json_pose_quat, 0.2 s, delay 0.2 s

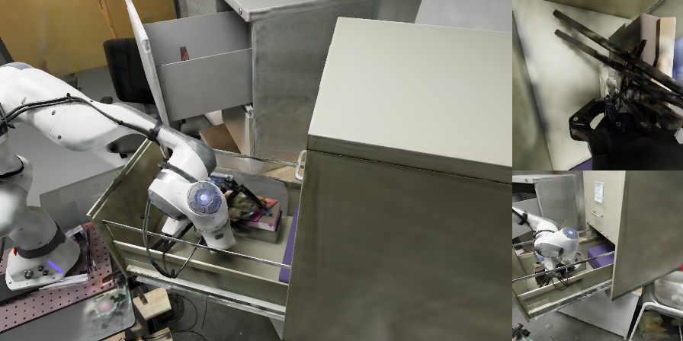R 501 -234 200, 11 38 -92, 68 64 35, 20. Camera 391 -798 1022, 28 64 -71, 91 -41 -1
{"arm": {"position": [0.501, -0.234, 0.200], "rotation": [0.021, -0.373, -0.905, -0.202], "gripper": 0.020}}

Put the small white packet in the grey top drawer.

{"arm": {"position": [0.524, -0.278, 0.193], "rotation": [0.018, -0.375, -0.920, -0.113]}}
